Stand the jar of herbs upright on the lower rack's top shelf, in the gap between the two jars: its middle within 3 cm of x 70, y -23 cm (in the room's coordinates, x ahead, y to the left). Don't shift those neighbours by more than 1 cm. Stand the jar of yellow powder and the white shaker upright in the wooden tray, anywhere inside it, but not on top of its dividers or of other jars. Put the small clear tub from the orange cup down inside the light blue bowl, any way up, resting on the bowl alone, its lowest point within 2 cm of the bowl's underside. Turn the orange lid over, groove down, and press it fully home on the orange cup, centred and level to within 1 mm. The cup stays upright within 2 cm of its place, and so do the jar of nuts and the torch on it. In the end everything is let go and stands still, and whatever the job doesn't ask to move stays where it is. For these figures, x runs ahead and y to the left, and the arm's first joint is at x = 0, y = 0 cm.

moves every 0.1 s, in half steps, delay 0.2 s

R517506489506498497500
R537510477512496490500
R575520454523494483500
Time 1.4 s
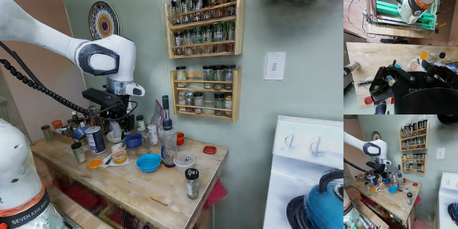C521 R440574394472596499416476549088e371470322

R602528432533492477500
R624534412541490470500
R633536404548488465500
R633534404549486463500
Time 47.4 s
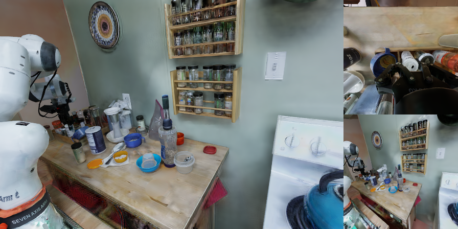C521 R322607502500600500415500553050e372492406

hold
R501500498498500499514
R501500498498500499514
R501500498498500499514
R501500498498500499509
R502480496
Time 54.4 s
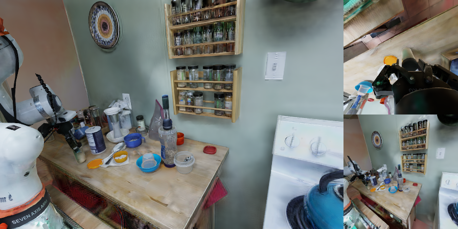C521 R367612442517598511445500584069e373466354

R501502498500500500460
R501502498500500500460
R501502498500500500460
R501476498500500500460
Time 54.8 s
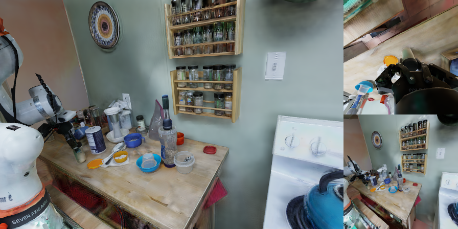C521 R367612442518598511445500584049e373466354

R501452498
R494414503500496500490
R488380510500492500490
R459358535501476498490
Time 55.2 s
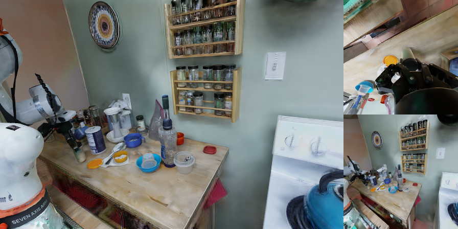C521 R367610442517598511446500584049e373466352

R433352557500462500490
R405364585497448501490
R386378607495440502490
R391404636492446502490
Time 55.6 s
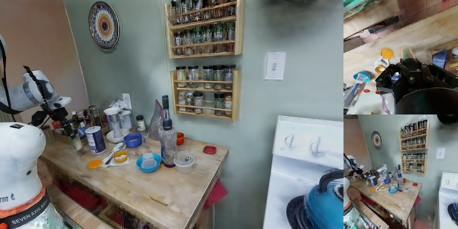C521 R362593449517597516436499577049e372466343

R400428662489454503490
R423462686489468503490
R443486703487480502490
R457502706488488501490
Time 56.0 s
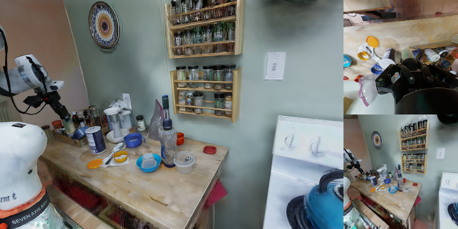C521 R347577469513597522419498559049e373467352

R467508705488494501490
R471510682490498502490
R473508660491500500490
R469506638492500498490
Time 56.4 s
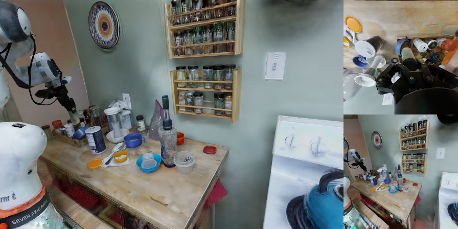C521 R342577497511597521415498553049e376472378

R465504624493500496490
R462504618495498497490
R463504616495498497490
R470518595495498497490
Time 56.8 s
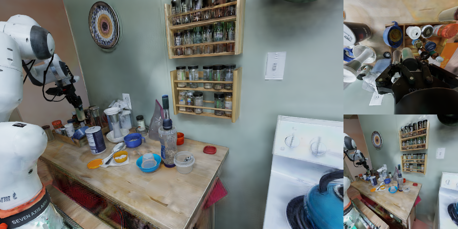C521 R339579517510598520416498554049e376484397

R473532576495498497490
R480546546494496494490
R484554525494496494490
R488554510494494494490
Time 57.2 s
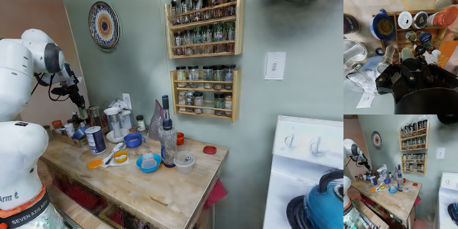C521 R336582530509598520417497555049e374494408

R489552503497494494490
R489548503498496495490
R488548505500496496490
R488530505
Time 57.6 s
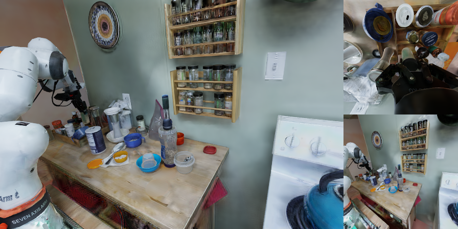C521 R336593532510598517416499555049e373501413

R489514503
R489498503
R489490503
R489488503
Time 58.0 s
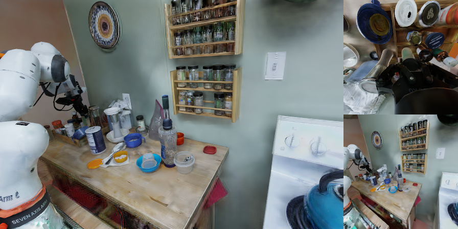C521 R336599532510598516416499554049e373503414

R490488502
R491490500
R494492499
R499494497
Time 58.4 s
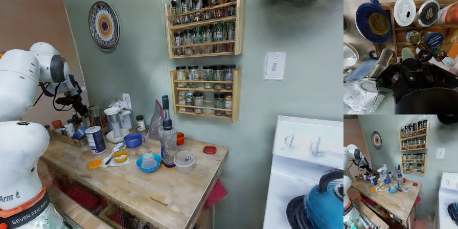C521 R335599533510598517416500554049e372503414

R505496496
R506498494
R504498493
R502498492
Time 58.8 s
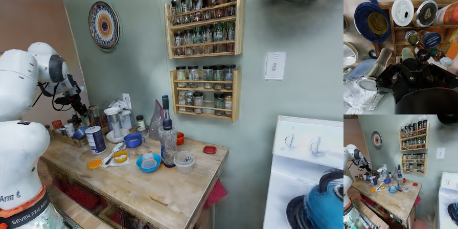C521 R334598534511598518415500553049e370503414

R499498493
R499500493
R499500493
R498500495
R498500495
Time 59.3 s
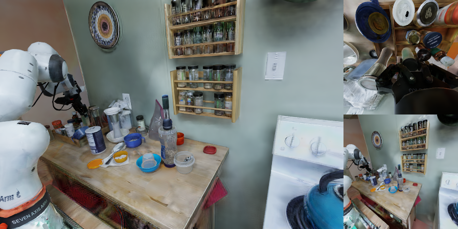C521 R334598533512598518416500554049e371503414

R497500496
hold
hold
hold
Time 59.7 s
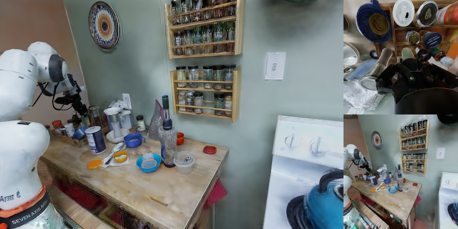C521 R334598533511598517416500554049e371503414

R499506502
R499510506
R499516506
R499522506
R499534506
R498544508
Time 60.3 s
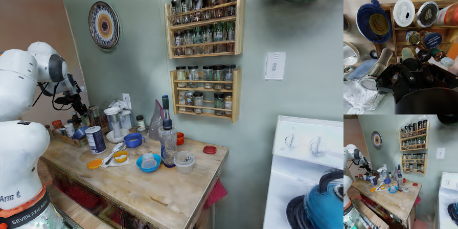C521 R334598533511598517416501554049e371503414

R500554509
R499558511
R500554513
R498548512506500501490
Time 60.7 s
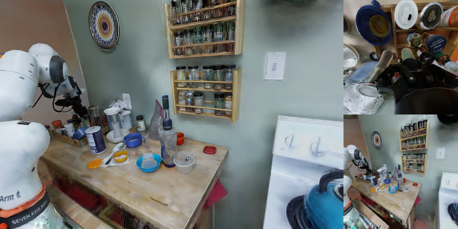C521 R335602531512598515416502553049e371504415

R495536513506500501490
R495524513506500501490
R494516515507500499490
R494514515507500499490
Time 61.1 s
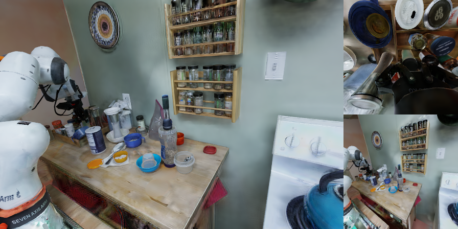C521 R335607531511598514415502553049e371506416

R494514515507500499490
R494514515507500499490
R497512514
R501510512
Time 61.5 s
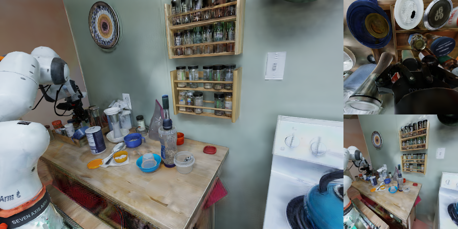C521 R335608531511598515415501553049e371506416

R504504509
R503500506
R504500505
R503500504
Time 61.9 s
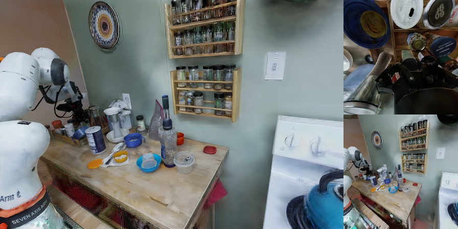C521 R334609532511598517415500553049e370507416

hold
hold
hold
R501500503500500500515
R501500503500500500515
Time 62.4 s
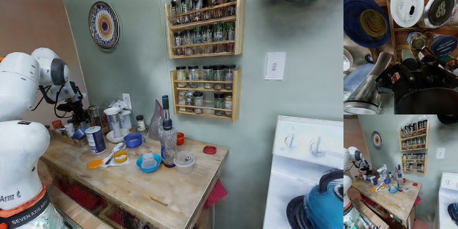C521 R334609533512598518415500553049e370507416

R501500503500500500515
R499500502499500502509
R499476502
R498454499
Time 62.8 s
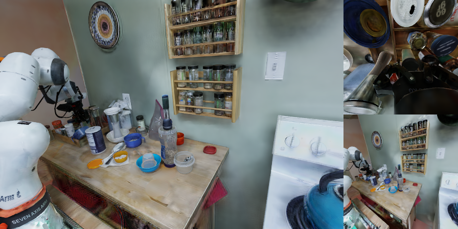C521 R335609533512598518415500553064e370507416

R498424490
R497400476
R496380436491486500524
R491370402487472500524
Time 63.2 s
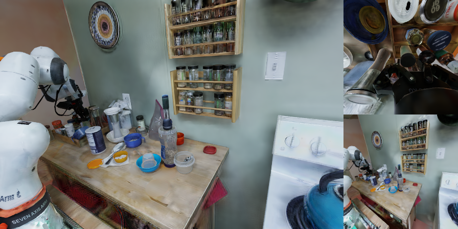C521 R335605535511597520416499554064e370506416

R496402364479444498522
R506438337475424496513
R515472324472410494500
R521492321472404492500
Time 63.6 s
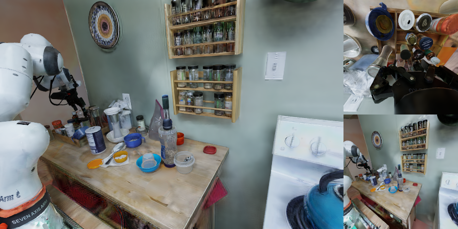C521 R332587528509598520408501539086e372495408

R519496324474402493500
R516496327478400495500
R515492329478400495500
R517492332480400496500
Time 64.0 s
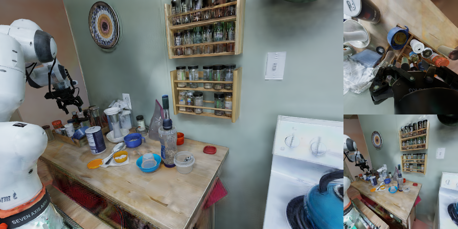C521 R333585511507599512400507499088e376484398

R524494333479400493500
R530498334479402489500
R542508337477404479500
R552516335477406472500
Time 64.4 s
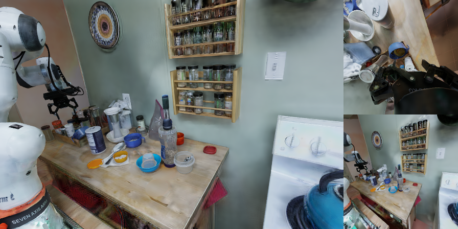C521 R334584488506600503417506445088e377475385

R570528336476410460500
R590536341477414449500
R609548352482422436500
R620556360487428427500
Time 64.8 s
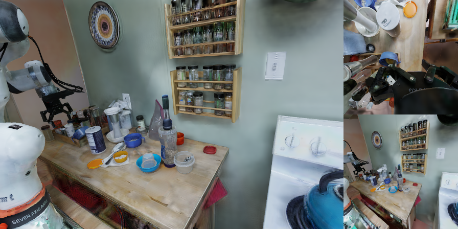C521 R340588469519598498452507412088e374470373

R627562369490434422500
R629564374492438418500
R630564379494440418500
R626564384496440418500
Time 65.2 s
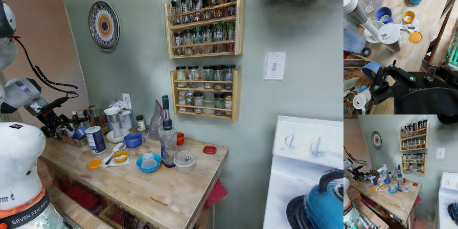C521 R353597453547588503487511401088e372469367

R611568403498448428500
R598572419497456437500
R575576449500472454500
R558582472499482468500
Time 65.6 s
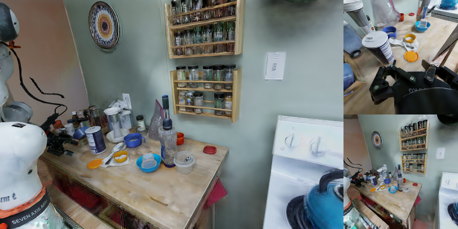C521 R373609435577559524525506403088e370471373

R544582490500492479500
R538580500500498484500
R523554503499502488500
R512528504500502491500
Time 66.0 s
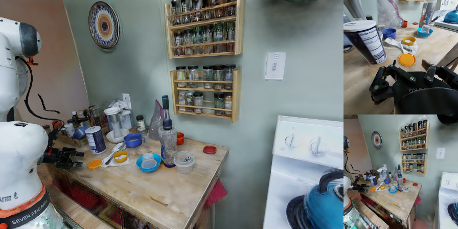C521 R382621430582546533536501407088e370479390

R503508504501502494500
R501494503
R504488502
R506488501
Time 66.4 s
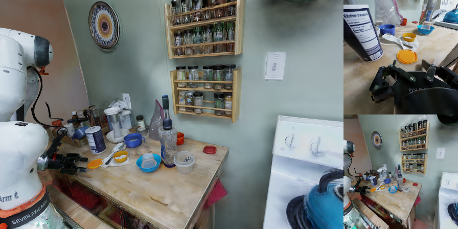C521 R384628431584545531535500406088e371486399

R505490498
R504492497
R504496497
R502496496
